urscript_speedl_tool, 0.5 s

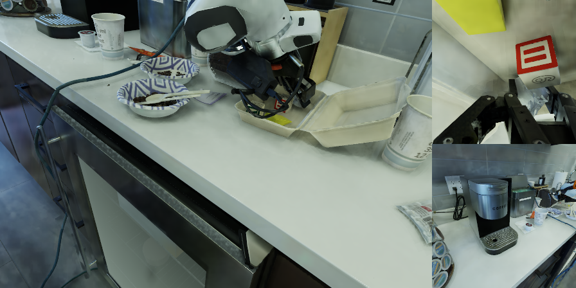R 225 276 616, 56 78 29, -45 -1 89, 35. Camera 299, 5 57 82, 100 -9 0

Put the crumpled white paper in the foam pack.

speedl(in_tool([-0.001, 0.000, 0.000, 0.00, 0.00, 0.00]), a=5)
rq_move(255)
